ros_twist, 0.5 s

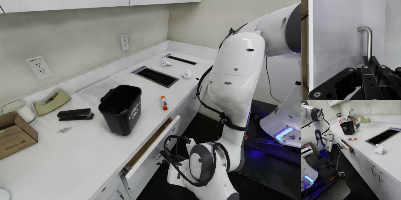R 475 330 -128, 70 -42 -59, -60 11 -79, 9. Camera 394 622 487, 35 -68 -65, -89 -46 0

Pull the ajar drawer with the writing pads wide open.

twist: {linear: {x: -0.120, y: 0.025, z: 0.000}, angular: {x: 0.00, y: 0.00, z: 0.00}}
gripper: {position: 0.000}
